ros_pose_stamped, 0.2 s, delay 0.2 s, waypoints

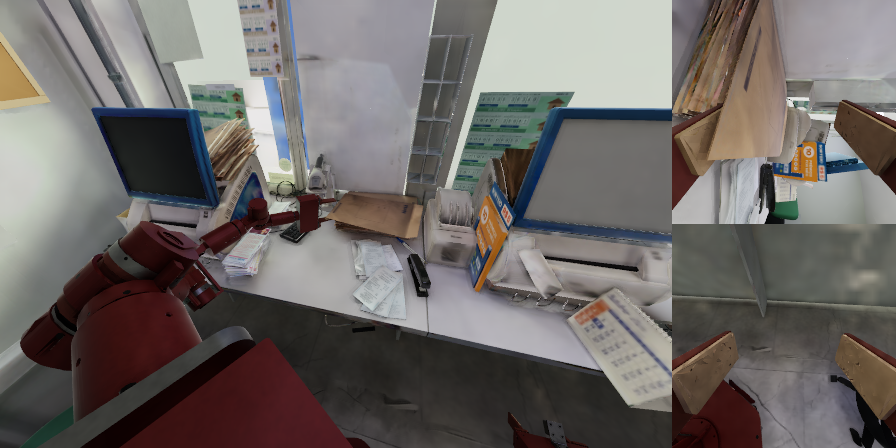R 500 -153 -87, 61 39 -69, 54 -84 1, 74. L 615 626 115, 94 -31 -13, 12 -5 99, 74. Base. Head 48 40. Camera 101 54 626, 54 58 -61, 71 -70 -4
right_pose: {position: {x: 0.4999, y: -0.1532, z: -0.0869}, orientation: {x: -0.882, y: -0.262, z: -0.377, w: 0.108}}
right_gripper: {position: 0.0737}
left_pose: {position: {x: 0.6147, y: 0.6261, z: 0.1150}, orientation: {x: 0.610, y: 0.437, z: 0.390, w: 0.534}}
left_gripper: {position: 0.0740}
base: {forward: 0.0000, left: 0.0000, turn_left: 0.000}
head: {pan: 0.831, tilt: 0.701}

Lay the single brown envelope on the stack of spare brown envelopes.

right_pose: {position: {x: 0.5000, y: -0.1529, z: -0.0872}, orientation: {x: -0.882, y: -0.261, z: -0.377, w: 0.109}}
left_pose: {position: {x: 0.6073, y: 0.6247, z: 0.1094}, orientation: {x: 0.608, y: 0.438, z: 0.389, w: 0.536}}
left_gripper: {position: 0.0739}
base: {forward: -0.0004, left: -0.0003, turn_left: 0.000}
head: {pan: 0.834, tilt: 0.701}
